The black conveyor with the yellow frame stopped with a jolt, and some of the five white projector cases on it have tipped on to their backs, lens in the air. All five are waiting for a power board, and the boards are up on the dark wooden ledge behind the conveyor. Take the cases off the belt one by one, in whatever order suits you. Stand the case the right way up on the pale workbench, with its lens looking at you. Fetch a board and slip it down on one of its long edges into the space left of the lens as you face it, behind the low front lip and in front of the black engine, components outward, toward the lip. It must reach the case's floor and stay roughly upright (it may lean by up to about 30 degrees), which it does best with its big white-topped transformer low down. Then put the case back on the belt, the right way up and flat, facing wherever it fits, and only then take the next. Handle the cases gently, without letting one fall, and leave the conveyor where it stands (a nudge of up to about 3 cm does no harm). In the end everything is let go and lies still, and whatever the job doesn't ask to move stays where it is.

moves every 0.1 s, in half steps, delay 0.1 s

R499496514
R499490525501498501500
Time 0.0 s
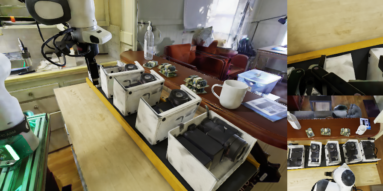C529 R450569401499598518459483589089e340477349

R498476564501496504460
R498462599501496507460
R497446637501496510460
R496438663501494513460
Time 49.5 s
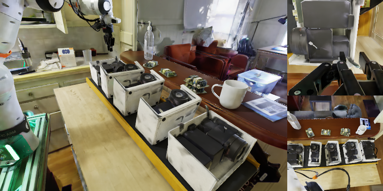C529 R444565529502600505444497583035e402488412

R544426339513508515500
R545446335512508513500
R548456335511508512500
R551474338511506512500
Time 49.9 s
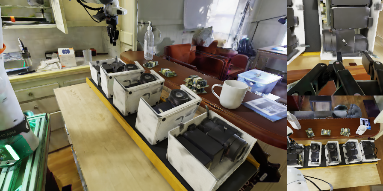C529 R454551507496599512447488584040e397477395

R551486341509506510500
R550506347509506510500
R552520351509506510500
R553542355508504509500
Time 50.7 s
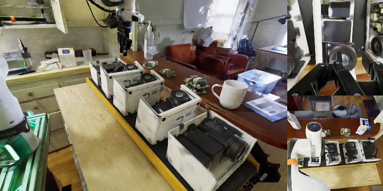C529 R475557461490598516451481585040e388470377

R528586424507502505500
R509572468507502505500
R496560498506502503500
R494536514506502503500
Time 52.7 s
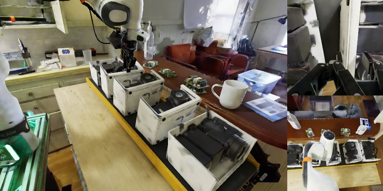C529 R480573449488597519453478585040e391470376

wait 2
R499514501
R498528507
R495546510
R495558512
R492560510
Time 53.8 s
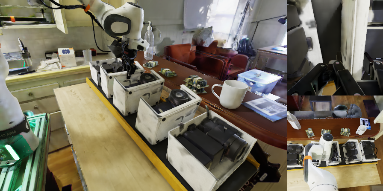C529 R479584452486597518453478586040e396472379

R492506500
R493504498
R493504498
R493504498
R493504498
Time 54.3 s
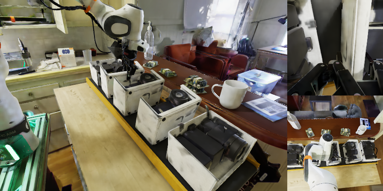C529 R479585452486597518453478586040e396472380

R490502498
R492500497
R493496498
R496494496
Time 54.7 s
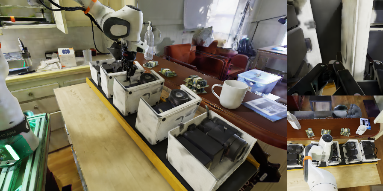C529 R479586452487597518453478585040e396472380

R497492497
R499494496
R500496497
hold
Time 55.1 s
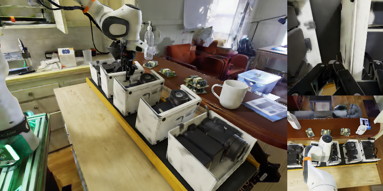C529 R478585452488597519453478585040e395471379

hold
hold
hold
hold
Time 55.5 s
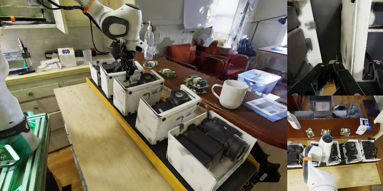C529 R478585451488597519453478585040e395471379

hold
R500502500500498500460
R500502500500498500460
R500502500500498500463
R500502500500500500473
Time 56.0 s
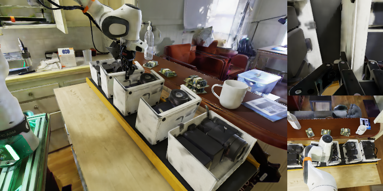C529 R478585451488597519453478585024e395471379

R501502501500500500480
R501502501500500500480
R501502501500500500480
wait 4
R501482501
R501464501
R500430497501500501490
R502396493506500503490
R503370470518500508490
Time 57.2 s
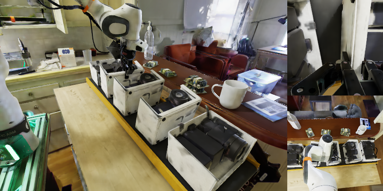C529 R478583451487597518453477585021e394471378

R503360449530500513490
R501362418547502522490
R501368397559502530490
R497374387566502532490
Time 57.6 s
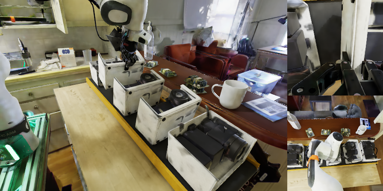C529 R478568444478592533456461581021e389469373

R496378388569502532490
R492386389566506529490
R490392390561508526490
R489400386554512521490
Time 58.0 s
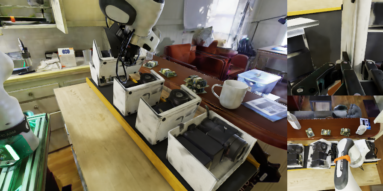C529 R478554425466571561468430564021e388469367

R488408379547516519490
R487418369540522515490
R486426359535528512490
R484436348526534508490
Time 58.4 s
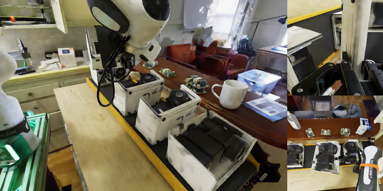C529 R477545405467553578480415549021e388469362

R479442342521538505490
R474448337517540504490
R472452337513542502490
R467466341511546501490
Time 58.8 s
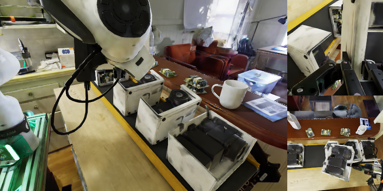C529 R477541380483545587492411545021e384469357

R467478347508548500490
R465498357506550500490
R467516365506554500490
R471538378503558500490
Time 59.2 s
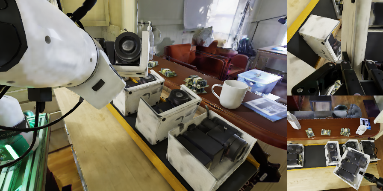C529 R475541354506542590503409542021e379469354

R472552388504562499490
R477566402506566497490
R479574414507570496490
R484588428509576495490
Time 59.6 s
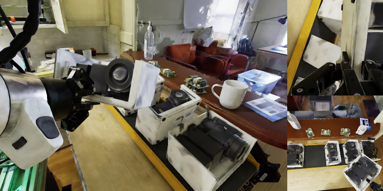C529 R472553335534544583517410541021e373469353

R488598438507578493490
R490606447507580493490
R493610450507580493490
R497606455506578492490
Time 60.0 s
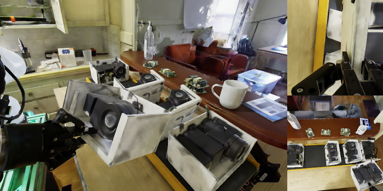C529 R471573322564544563531410531021e370469353

R501604456506574492490
R503600465505560493490
R509598471503546494490
R511584479501526499490
